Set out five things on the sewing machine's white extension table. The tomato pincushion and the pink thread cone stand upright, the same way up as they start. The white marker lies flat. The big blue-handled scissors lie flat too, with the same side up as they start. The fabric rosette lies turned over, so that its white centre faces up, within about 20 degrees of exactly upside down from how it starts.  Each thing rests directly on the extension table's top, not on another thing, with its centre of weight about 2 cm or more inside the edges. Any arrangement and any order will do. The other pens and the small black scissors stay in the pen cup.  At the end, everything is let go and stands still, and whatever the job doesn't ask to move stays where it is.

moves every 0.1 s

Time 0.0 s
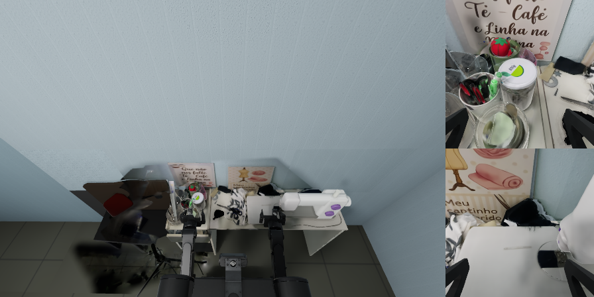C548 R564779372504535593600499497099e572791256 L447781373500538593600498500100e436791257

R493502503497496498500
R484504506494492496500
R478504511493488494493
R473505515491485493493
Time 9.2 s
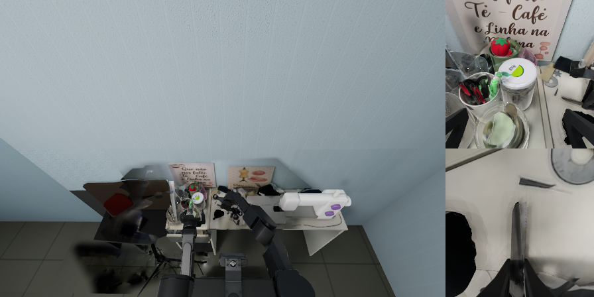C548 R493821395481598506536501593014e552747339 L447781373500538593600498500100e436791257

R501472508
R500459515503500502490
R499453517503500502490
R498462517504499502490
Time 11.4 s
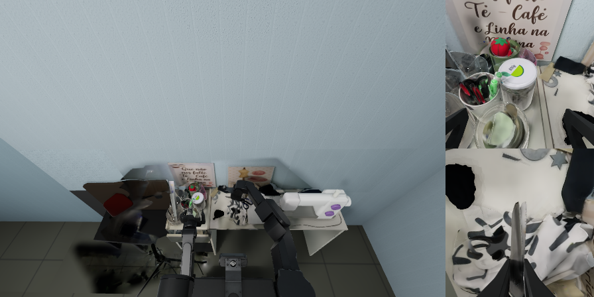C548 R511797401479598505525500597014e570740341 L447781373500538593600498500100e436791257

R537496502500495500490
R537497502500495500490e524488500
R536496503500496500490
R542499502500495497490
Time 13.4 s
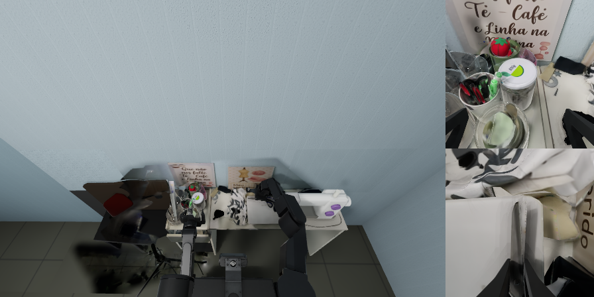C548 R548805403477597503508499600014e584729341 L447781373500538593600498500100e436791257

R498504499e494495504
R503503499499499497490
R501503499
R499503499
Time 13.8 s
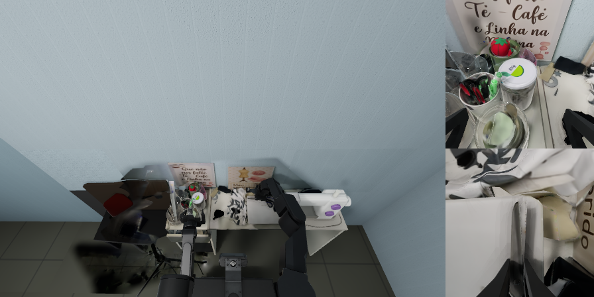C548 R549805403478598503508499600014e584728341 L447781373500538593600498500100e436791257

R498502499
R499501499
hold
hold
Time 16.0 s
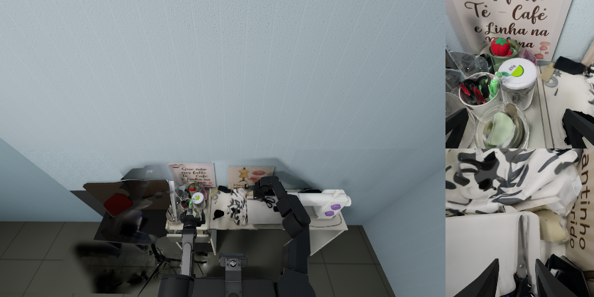C548 R543792401471596503510500600039e590730338 L447781373500538593600498500100e436791257

R477497471502498513508
R477503472501497511505
R477498476502497511508
R476494477502499514508
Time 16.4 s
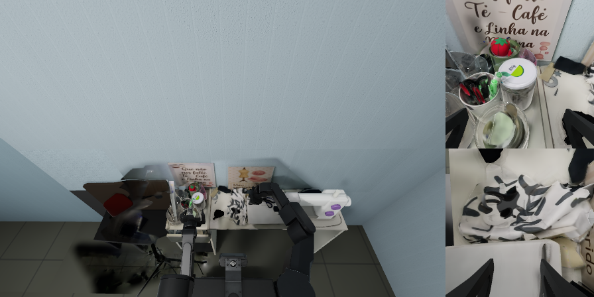C548 R533791392455589504508500600050e596738332 L447781373500538593600498500100e436791257

R481498477501498512500
R479502477500497512506
R474501480501498514505
R480502483501498510500
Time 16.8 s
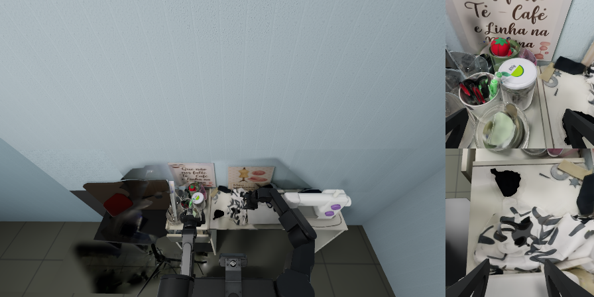C548 R523791385440580503505500600056e597745327 L447781373500538593600498500100e436791257

R477507484500496510500
R470506487500495514500
R474507488499496511500
R477514491498496509500
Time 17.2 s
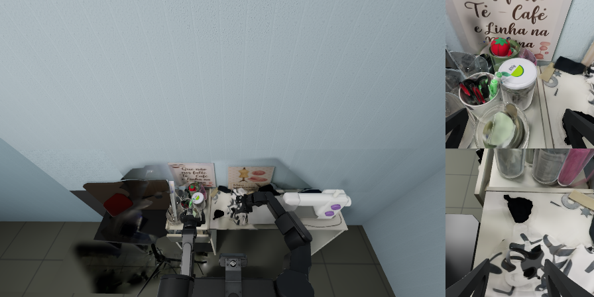C548 R513791381428570500499499600056e594750326 L447781373500538593600498500100e436791257

R475516495498495512500
R478514497497497509500
R477518496497498508509
R477520498498497509509
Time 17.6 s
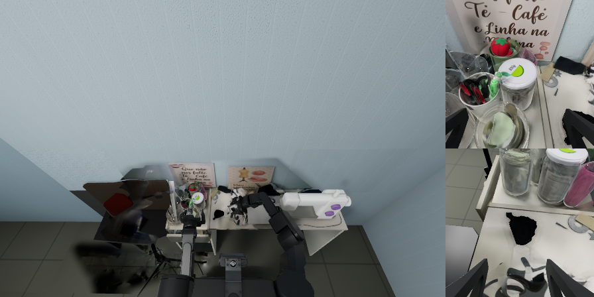C548 R502796381418557494491498600062e585753328 L447781373500538593600498500100e436791257

R476521498496498509505
R485513498498499504500
R493513502499501501520
R493511506500503502520
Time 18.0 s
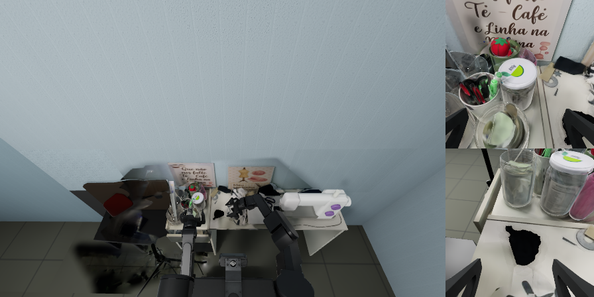C548 R496801381413550492491499600078e579754330 L447781373500538593600498500100e436791257

R493515504499502501510
R491512501e491496505
R495511502499501500500
R497508503
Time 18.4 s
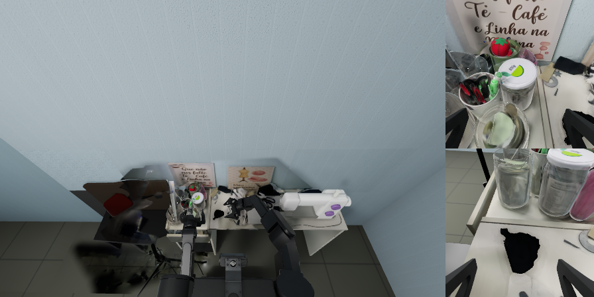C548 R492805382412547493492500600083e575753332 L447781373500538593600498500100e436791257

R497508502500502500500
R496507501
R496508500499501501500
R497509500
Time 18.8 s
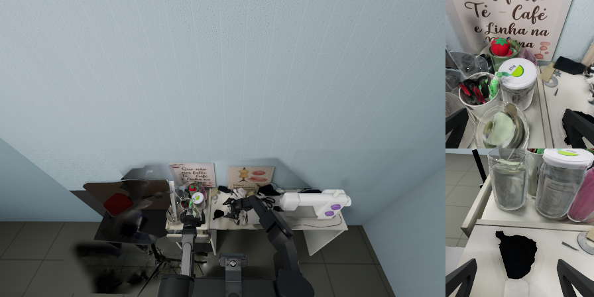C548 R490806383411546495494500600083e573753332 L447781373500538593600498500100e436791257

R499508499
R501503500
R502502500
R501502500
R502502500
R502502500
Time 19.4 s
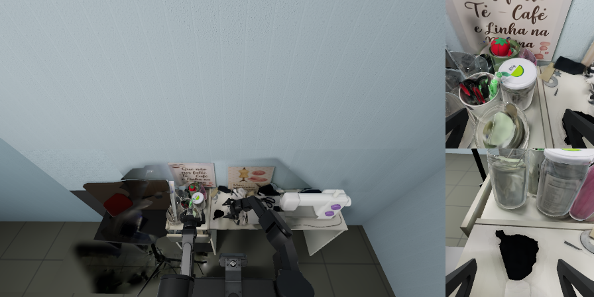C548 R490807382411546495494501600083e572753333 L447781373500538593600498500100e436791257

R502502500
hold
hold
hold
R494508500
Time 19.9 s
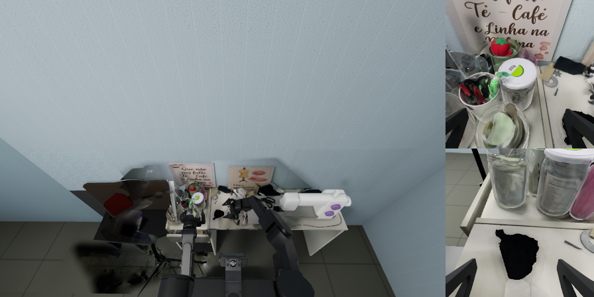C548 R490808383411546495495500600083e571753333 L447781373500538593600498500100e436791257

R488514499
R477520497
R471521498
R474518498
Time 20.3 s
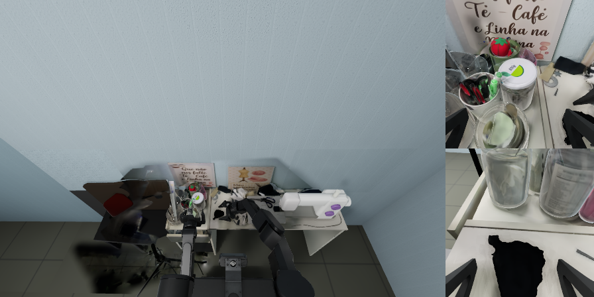C548 R483815382411545495494500600083e562752335 L447781373500538593600498500100e436791257

R480514499
R491508501
R496504501
R498500502500500500495
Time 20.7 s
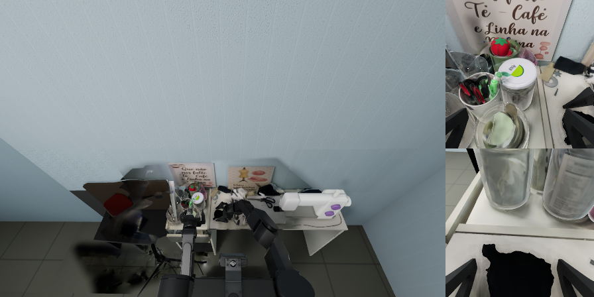C548 R478819381411546495495501600082e554751336 L447781373500538593600498500100e436791257

R498499501501500500495
R497498501501500500492
R496496499500500502492
R496496499500499502492
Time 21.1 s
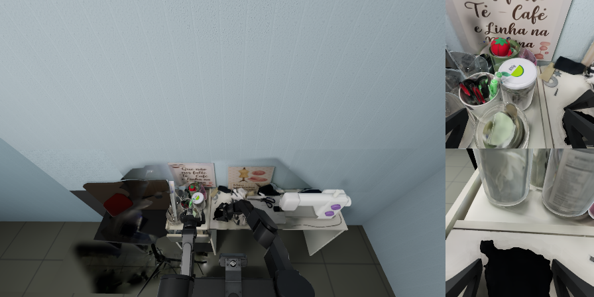C548 R478820382412548495495500600072e553751337 L447781373500538593600498500100e436791257

R496496499500499502492
R498499500500500500492
R498499500500500500492
R497498500500500501492
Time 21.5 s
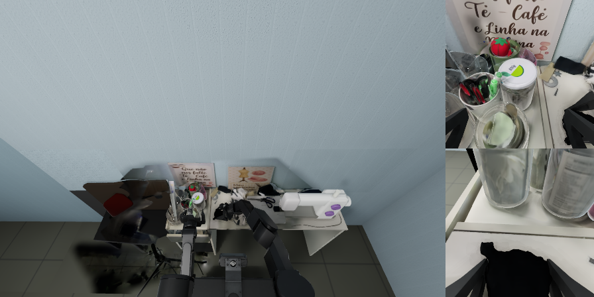C548 R478819382412547495495500600058e553751337 L447781373500538593600498500100e436791257

R497498499500500501492
R498499500500500500492
R499499499500500500492
R499499500500500500492
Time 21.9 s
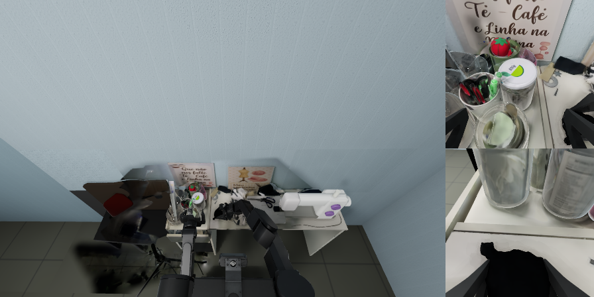C548 R477819382412547495495500600051e553751337 L447781373500538593600498500100e436791257

R499498500500500501495
R501501500500500500495
R502493500500500500506
R503485499
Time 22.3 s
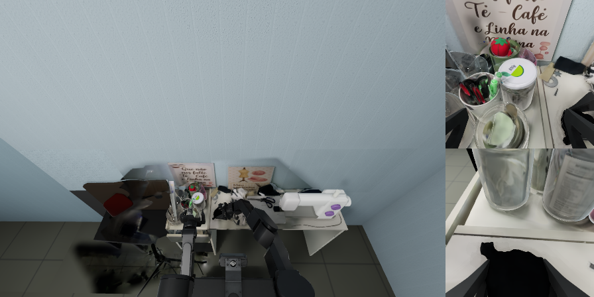C548 R476817382412548495494500600051e556751336 L447781373500538593600498500100e436791257

R511467495
R524462488
R519474490
R505488497502499503500
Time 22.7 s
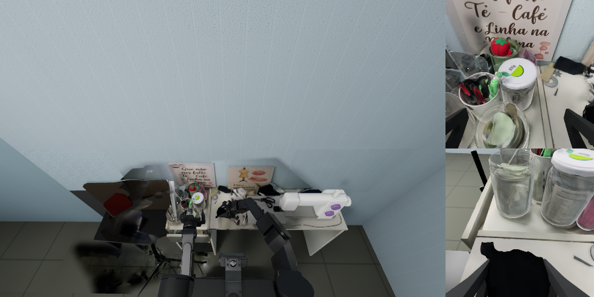C548 R483806379412547495495501600051e570757330 L447781373500538593600498500100e436791257

R497498497
R498499498
hold
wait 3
R504497500505500501500
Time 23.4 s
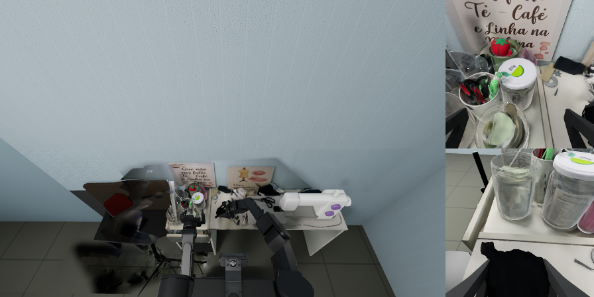C548 R482805379411546495494499600051e571758330 L447781373500538593600498500100e436791257

R508494500510500502500
R516492497515500503500
R524494496518501502500
R523491494519500503500
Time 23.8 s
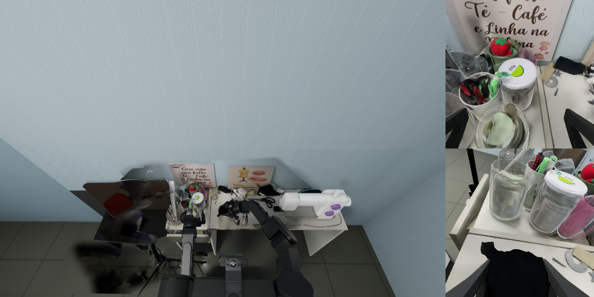C548 R487800380409542507496476597051e579760325 L447781373500538593600498500100e436791257

R518489493519499504500
R517489493518499503500
R519491492518499503500
R520492493519500503500
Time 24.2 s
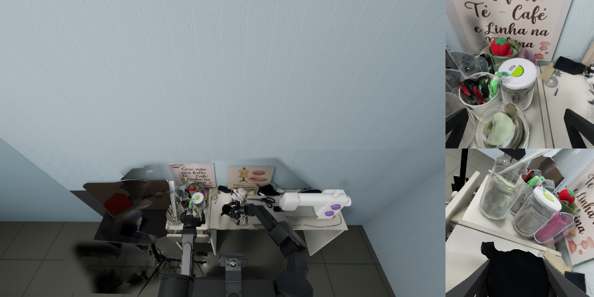C548 R494794380407533519499448586051e590761319 L447781373500538593600498500100e436791257

R520493492518500502500
R520494491517500500500
R520495493517502498500
R519497493517504496500
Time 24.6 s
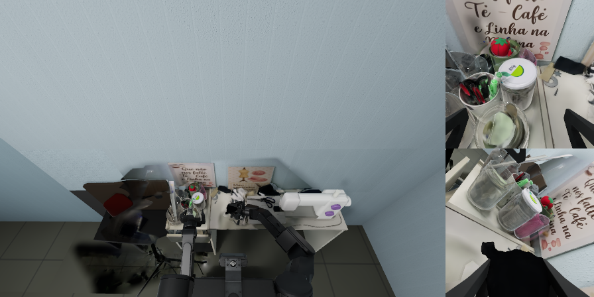C548 R501790380408526530501427568050e598762312 L447781373500538593600498500100e436791257

R518500492516505493500
R518500492515506492500
R518498493515506493500
R518499492515506493500
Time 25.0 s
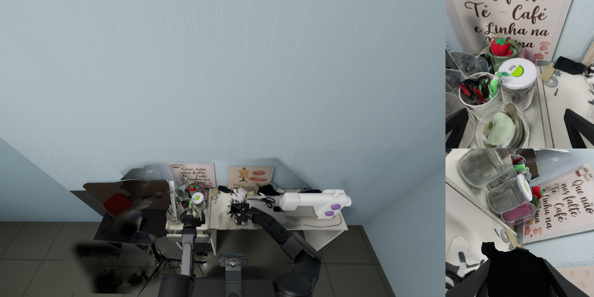C548 R508788379415526546499412548050e604762306 L447781373500538593600498500100e436791257

R518501493515506492500
R517501492514506492500
R517501493514506492500
R517501492515506492500
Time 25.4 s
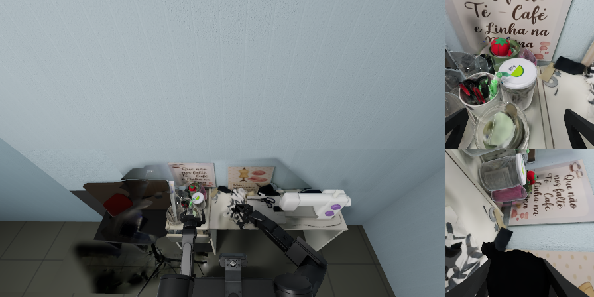C548 R514786379424522561492404526050e608763300 L447781373500538593600498500100e436791257

R518502493514506492500
R518503492514506492500
R518502494514507491500
R518505493512507490500
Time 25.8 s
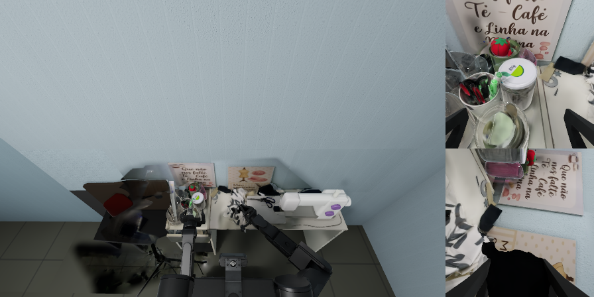C548 R521784379434516574482402504050e612763295 L447781373500538593600498500100e436791257

R518504492512506489500
R520505492510506486500
R521507492508507484500
R520505491508506485500
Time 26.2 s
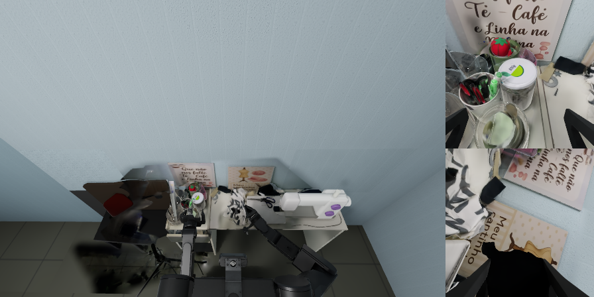C548 R529784378446514583462408491050e615761293 L447781373500538593600498500100e436791257

R519505490507506485500
R520507491506507484500
R519505491507506484500
R519505491507506484500
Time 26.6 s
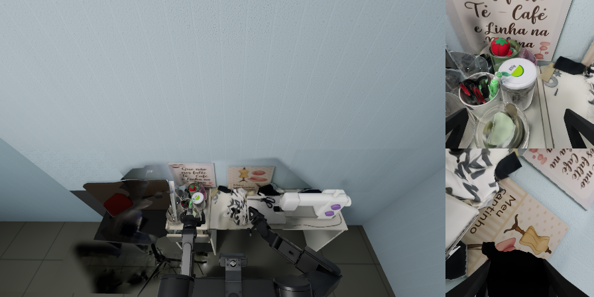C548 R537785376460515590441421487050e618758291 L447781373500538593600498500100e436791257

R520506491507506484500
R519506491507506484500
R519506492507506484500e504500492
R520506492507506484500e504500492
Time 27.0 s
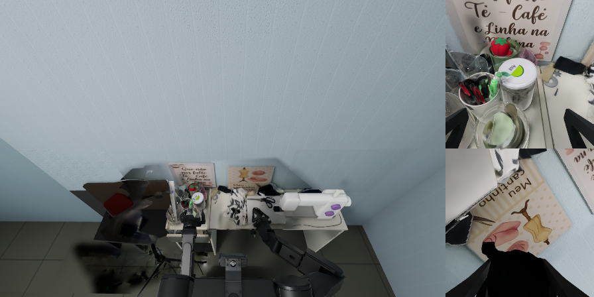C548 R544785375473511596422439485050e620757290 L447781373500538593600498500100e436791257

R522508493506507485500
R523507496504506483500
R523510497502506482500
R523508500502505481500
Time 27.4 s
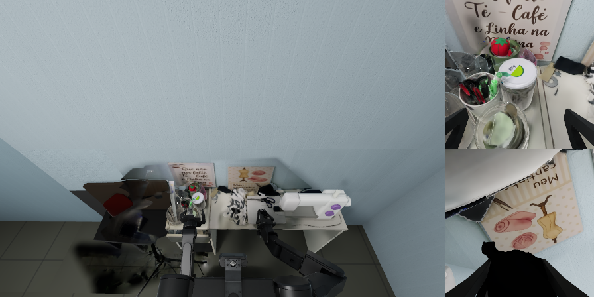C548 R553788374486510598408461491050e620757289 L447781373500538593600498500100e436791257

R524508502501505481500
R526506505502505480500
R527507506502505480500
R527515507500505482500
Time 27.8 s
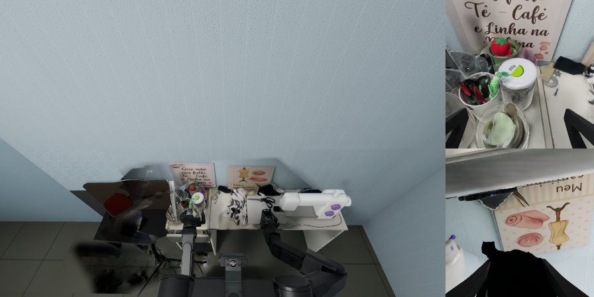C548 R561790375495509599401485496050e621755292 L447781373500538593600498500100e436791257

R525517507500505485500
R522517507500504487500
R514511505500502492500
R510511505500502496500
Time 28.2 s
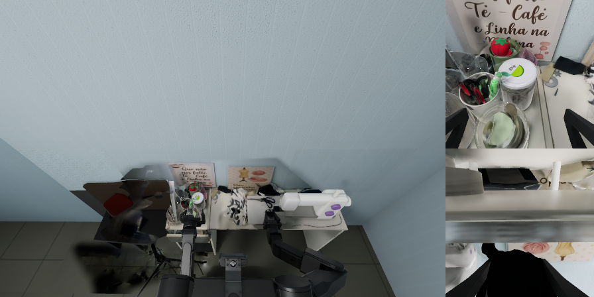C548 R566794376499509600400497500050e621754293 L447781373500538593600498500100e436791257

R507511505
R506513504
R504513503
R504513502
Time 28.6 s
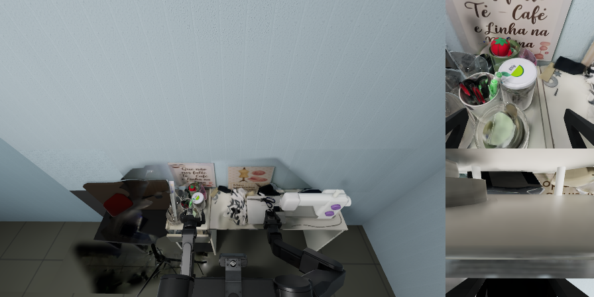C548 R567796377500508600400499500050e620755294 L447781373500538593600498500100e436791257

R506514502
R505514501
R505513500
R504511499
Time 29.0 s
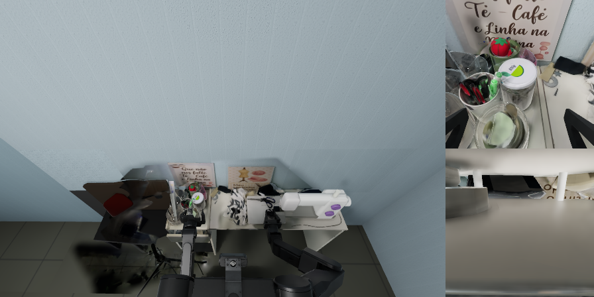C548 R568798378500508600400499500050e619756294 L447781373500538593600498500100e436791257

R503509498
R503509498
R503508498
R503508498
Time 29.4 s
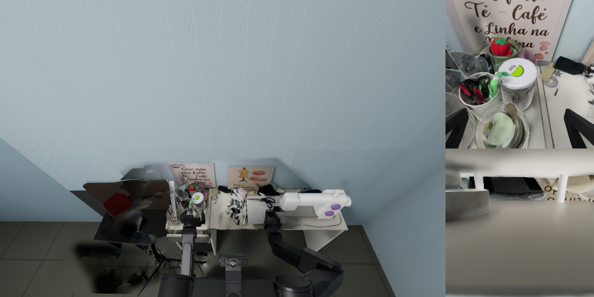C548 R568799378501509600400499501050e619756294 L447781373500538593600498500100e436791257

R503506499
R502504499
R501502499
hold
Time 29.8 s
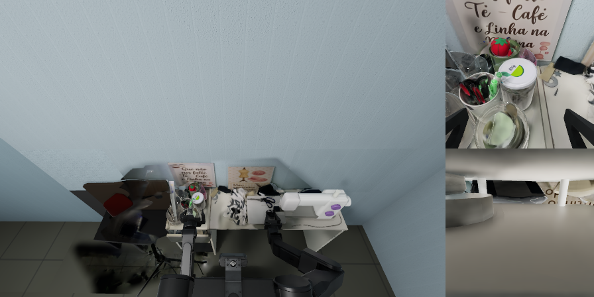C548 R569800378501509600400500501050e619756293 L447781373500538593600498500100e436791257

hold
hold
R500500500500500500534
R500500500500500500534
R500500500500500500521
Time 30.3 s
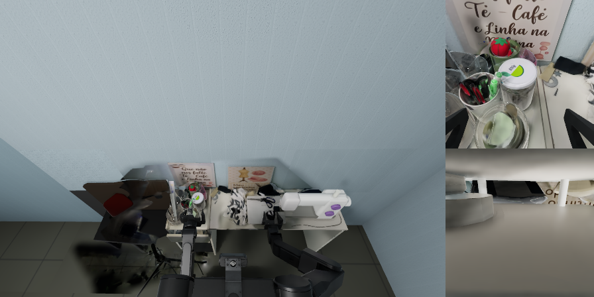C548 R569800378501509600400500501081e619756293 L447781373500538593600498500100e436791257

hold
hold
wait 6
R500498489 L499499502496500502494
R500495478 L499498505491501504494
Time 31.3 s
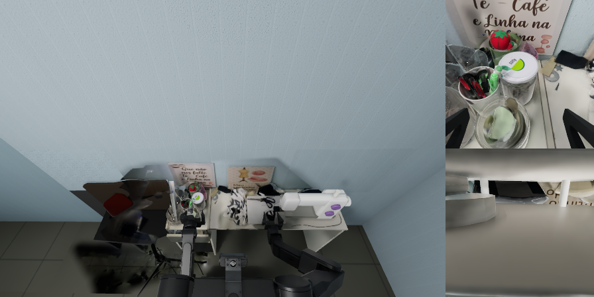C548 R569801376502510600400500502082e619756292 L447784372500544590600499501095e436791258

R499492466 L498493509490502506486
R504487463500497501500 L497488513491502508490
R505487467 L494491510492502508495
R513487471501497500500 L493493509492502508490
